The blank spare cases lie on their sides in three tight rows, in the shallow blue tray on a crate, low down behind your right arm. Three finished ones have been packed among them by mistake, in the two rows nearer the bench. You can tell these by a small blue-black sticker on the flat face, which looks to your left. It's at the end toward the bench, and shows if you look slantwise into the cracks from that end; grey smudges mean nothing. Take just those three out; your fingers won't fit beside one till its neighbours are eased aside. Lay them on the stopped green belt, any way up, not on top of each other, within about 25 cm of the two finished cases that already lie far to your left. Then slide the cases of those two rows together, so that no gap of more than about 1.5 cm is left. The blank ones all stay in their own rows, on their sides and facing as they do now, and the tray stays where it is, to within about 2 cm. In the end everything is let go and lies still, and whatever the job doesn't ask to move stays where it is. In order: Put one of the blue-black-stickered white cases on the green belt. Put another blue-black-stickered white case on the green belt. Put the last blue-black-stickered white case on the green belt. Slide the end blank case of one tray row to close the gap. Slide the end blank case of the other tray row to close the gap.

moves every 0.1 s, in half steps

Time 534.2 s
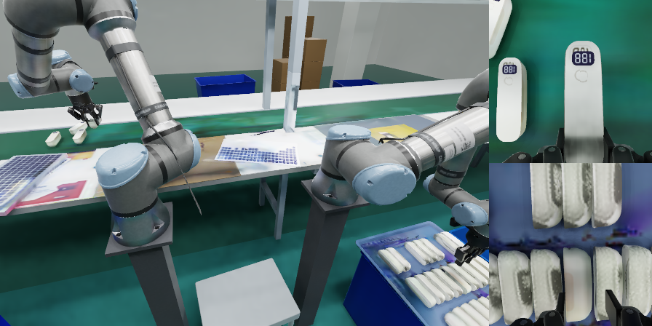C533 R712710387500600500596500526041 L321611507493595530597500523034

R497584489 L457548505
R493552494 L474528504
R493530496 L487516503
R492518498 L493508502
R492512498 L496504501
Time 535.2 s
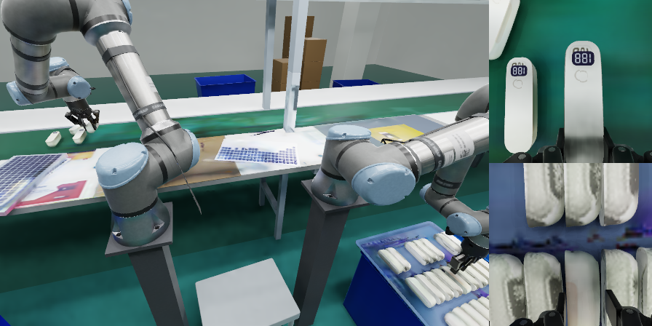C533 R711719386500600500596500526041 L316616507493595530597500523034

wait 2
R499506498 L502502501
R497514495 L502506501
R497516495 L502506501
R497518495 L502510501
R497518495 L502514499
R499516498 L502516499
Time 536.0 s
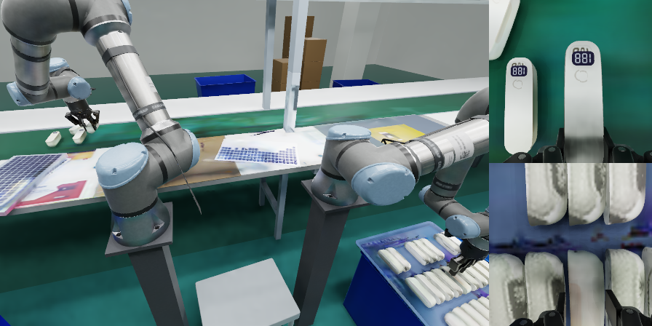C533 R710721385499600500596501526041 L316617507493595530597500523034

R501514498 L502516499
R500512500 L502516499
R502510501 L502516499
R502508501 L502516501
R502508501 L502516501
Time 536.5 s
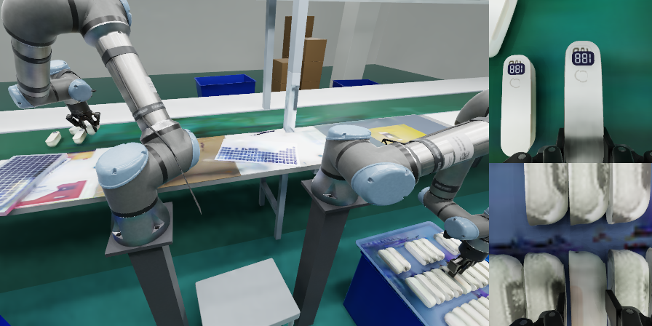C533 R710723385499600500596501526041 L316619507493595530597500523034

R502508501 L502516501
R502508501 L502516499
R502508501 L502516499
R502508501 L502516499
R502508501 L502516499
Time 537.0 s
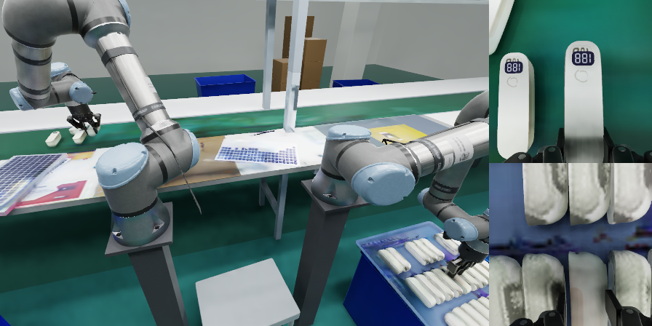C533 R710724385499600500596501526041 L316621507493595530597500523034

R502508501 L502516499
R506508502 L502516501
R510508503 L502516501
R510506503 L502516501
R508506502 L502514499
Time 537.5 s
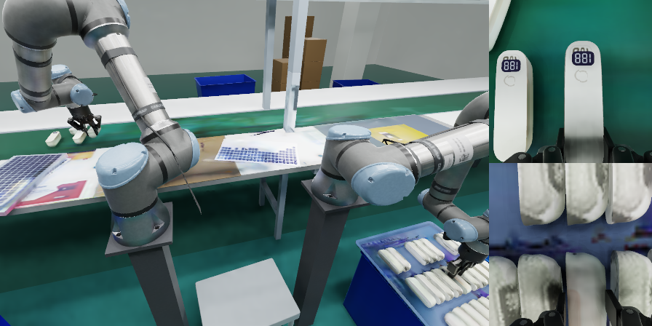C533 R711725385500600500596500526041 L316623507493595530597500523034

R506506502 L502514499
R504508501 L502514499
R502508501 L502514499
R502508501 L502514499
R502512501 L502514499
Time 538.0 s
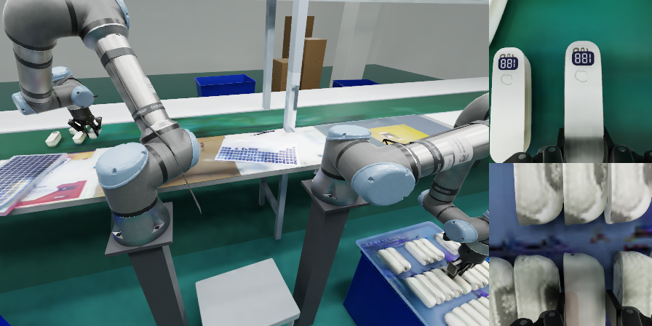C533 R711726386500600500596500526041 L316625507493595530597500523034

R502516501 L502514501
R502518501 L502514501
R502518501 L502514501
R502514501 L502512499
R502510501 L502512499
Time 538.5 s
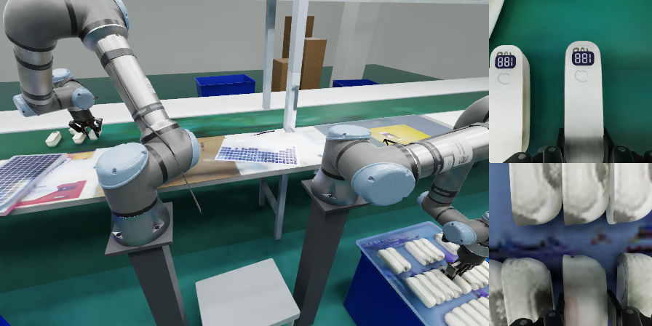C533 R711728386499600500596501526041 L316626507493595530597500523034

R502504501 L502512499
L502512499
R502498501501498498460 L502512499
R502496501501498498460 L502512499
R500492500501498498460 L502512499
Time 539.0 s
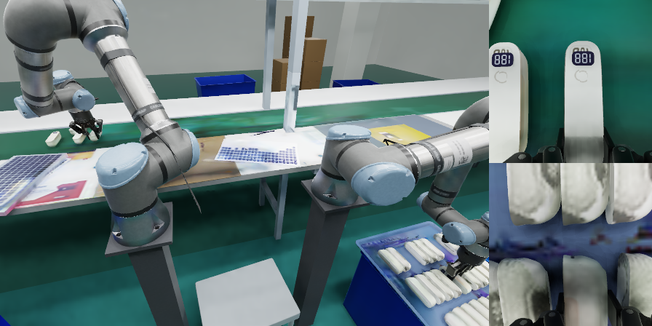C533 R712729386500600500596500527041 L316628507493595530597500523034

R498490501 L502512499
R498492501500500500461 L502512501
R500492500500500500461 L500512500
R502492501500500500461 L500512500
R502492501 L502512499
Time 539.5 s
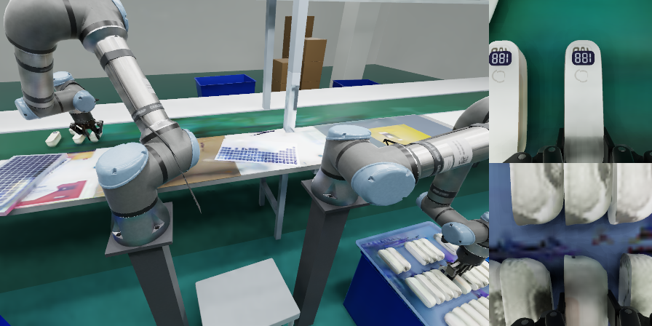C533 R711729385500600500596500527040 L316629507493595530597500523034

R502492501 L502510499
R502492501 L502510499
R502492501 L503510497
R500500500 L500500500
L500500500500500500490
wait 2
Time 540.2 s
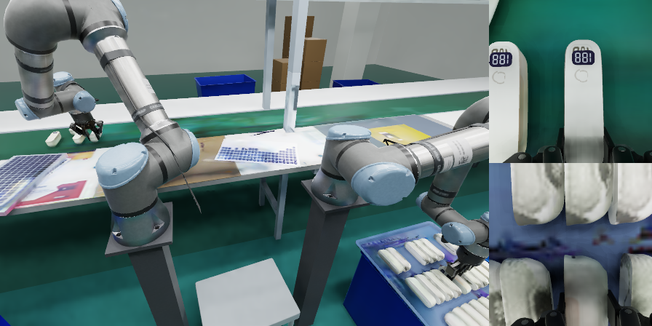C533 R711729385500600500596500527040 L316629508492595530597500523034

R500486500 L500500500500500500518
R500474500 L500500500500500500518
R498436501 L500500500500500500518
R501398502 L500498500500500500518
R494350517499500502490 L501490498500500500515
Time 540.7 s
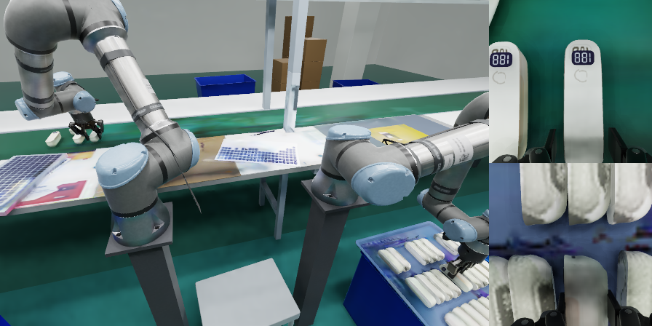C533 R710723385500600500596500527040 L316629508492595530597500523052

R485316533499500504490 L501480496
R471292555498502506490 L506452493
R461280570498502508490 L509424488
R452276583497502510490 L529408483501500498508
R448274590497502512490 L547402477501500496508
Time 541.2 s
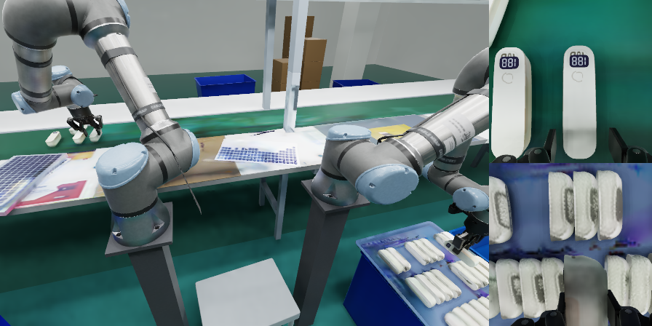C533 R706693394496600499596504526040 L317622507493595530597500523052

R443274593497502512490 L582410472502500492508
R442274595497502512490 L611420469503500490508
R438276597497502512490 L648432464504500486500
R433278598497502512490 L674440460504500485500
R425282605497504512490 L691444457505500483500
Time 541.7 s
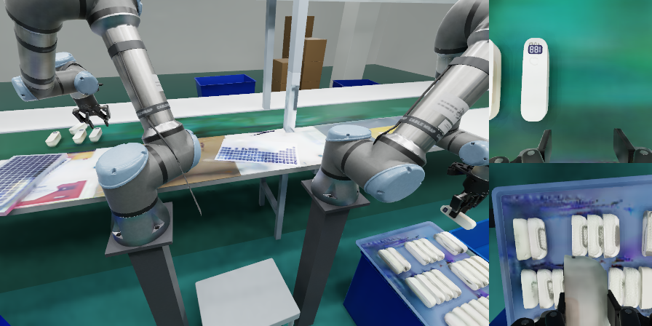C533 R698660408490599498596510525040 L334610502498595532597494523060

R419286607497504512490 L702446453505500481500
R406296614496504514490 L707448452505500481500
R397302620496502514490 L709448451505500481500
R382316627495502517490 L711448451505500481500
R373328630494500521490 L711448450503500480500
